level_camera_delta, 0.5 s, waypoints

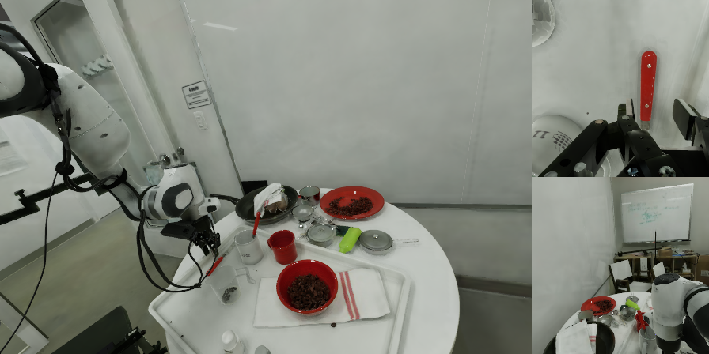R -325 500 599, 0 100 -4, -88 1 47, 40. Camera 566, -10 39 92, 97 24 0

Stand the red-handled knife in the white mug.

R507537511503500500500
